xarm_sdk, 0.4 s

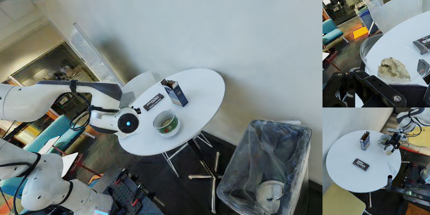R 435 15 159, 28 91 -31, 84 -39 -39, 82. Camera 243 -761 509, 38 78 -50, 60 -62 -50
arm.set_servo_cartesian([434.7, 15.1, 158.9, -128.1, -60.4, 17.2])
arm.set_gripper_position(800)

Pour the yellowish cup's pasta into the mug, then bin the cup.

arm.set_servo_cartesian([429.3, -44.9, 161.6, -117.7, -53.3, 6.8])
arm.set_gripper_position(792)
